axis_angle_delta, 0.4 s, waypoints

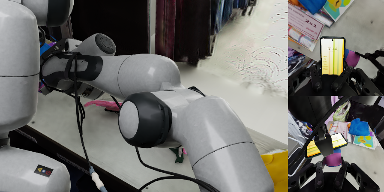R 516 528 79, 8 71 -70, 99 -11 0, 56. L 487 597 83, 0 1 -100, 28 -96 -1, 81. Camera -291 -157 898, 70 29 -65, 38 -92 0

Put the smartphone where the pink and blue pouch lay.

right position: 1.1 -0.1 -4.4; rotation: -0.08 0.05 -1.00 10.1; gripper: 1.6
left position: -1.9 -0.1 1.9; rotation: -0.09 0.01 1.00 10.2; gripper: 4.1
